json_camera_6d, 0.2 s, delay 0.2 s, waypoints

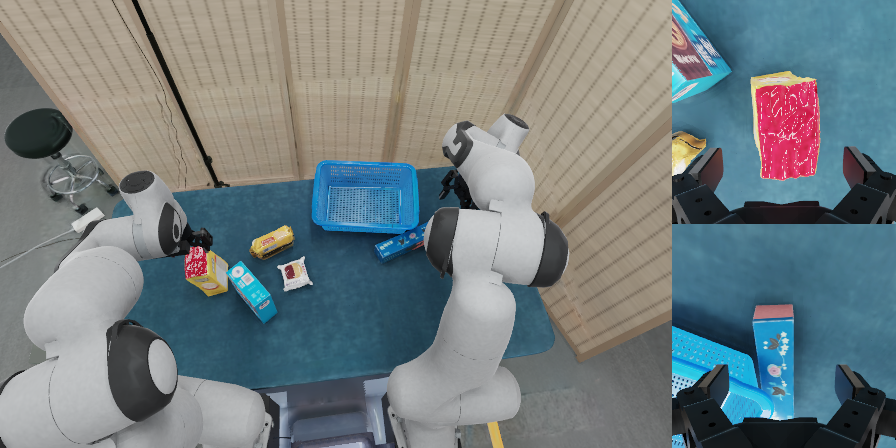R 351 -53 1206, -29 61 74, 41 77 -48, 76. L -402 76 1079, 0 50 87, -99 12 -6, 85. Camera 1181, 0 -51 -86
{"right": {"position": [0.351, -0.053, 1.206], "rotation": [0.864, -0.164, 0.477, 0.413, 0.773, -0.482], "gripper": 0.076}, "left": {"position": [-0.402, 0.076, 1.079], "rotation": [0.138, 0.859, -0.493, -0.990, 0.122, -0.064], "gripper": 0.085}}

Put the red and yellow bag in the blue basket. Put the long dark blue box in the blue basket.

{"right": {"position": [0.352, -0.052, 1.222], "rotation": [0.858, -0.160, 0.488, 0.413, 0.781, -0.469], "gripper": 0.076}, "left": {"position": [-0.404, 0.085, 1.094], "rotation": [0.126, 0.853, -0.506, -0.992, 0.110, -0.060], "gripper": 0.085}}
